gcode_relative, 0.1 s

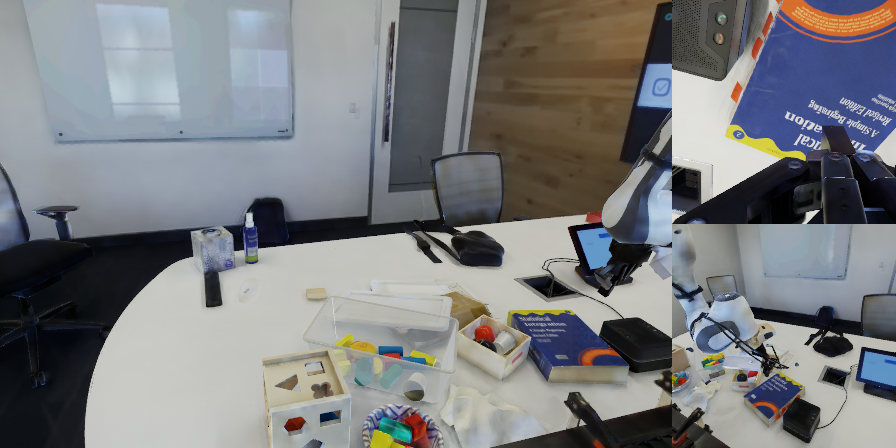R 442 -228 212, 27 -10 -96, -13 98 -14, 0. Camera -152 610 667, 89 -28 -35, -29 -96 2

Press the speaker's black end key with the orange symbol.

G91 G1 X-0.2 Y-19.3 Z-12.9 A-0.4 B0.0 C-2.3 S0.3
